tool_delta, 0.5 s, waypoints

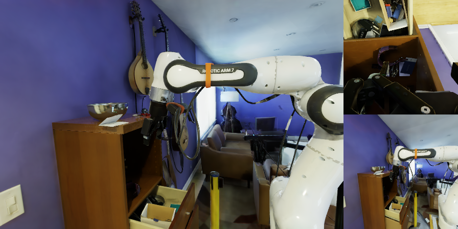R -86 189 670, -25 96 8, -42 -4 -91, 87. Camera 715, -1 12 99, 100 4 0

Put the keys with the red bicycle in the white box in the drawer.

R450398370502484495483
